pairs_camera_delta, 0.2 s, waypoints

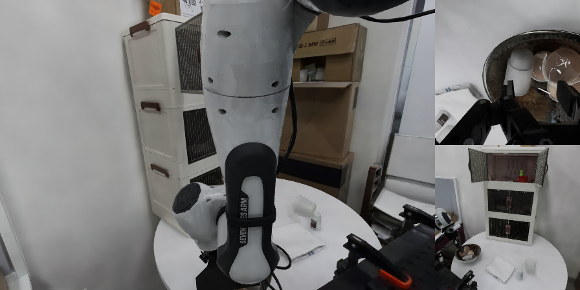R 72 351 587, 41 73 54, -91 34 23, 51. Camera 612, -5 -96 -29

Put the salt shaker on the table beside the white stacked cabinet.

position x=+9 y=-7 z=+7 rotation rx=+0.0 ry=+0.9 rz=-0.9 grip=+1
